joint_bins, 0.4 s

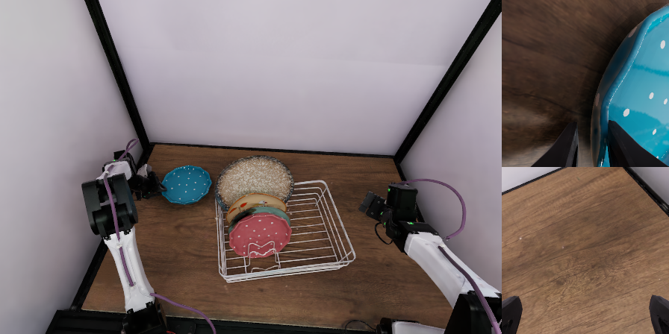R joints -1 73 44 -11 12 21, 370 -349 153, 74 -23 -63, -40 -90 -14, 88. L joints 25 134 102 -46 33 -8, 477 427 19, 37 -42 -83, 38 -74 55, 19. Camera -130 61 859, 67 2 -74, 6 -100 2

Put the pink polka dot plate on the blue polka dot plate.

128 128 128 128 128 128 255 133 124 136 112 129 134 55
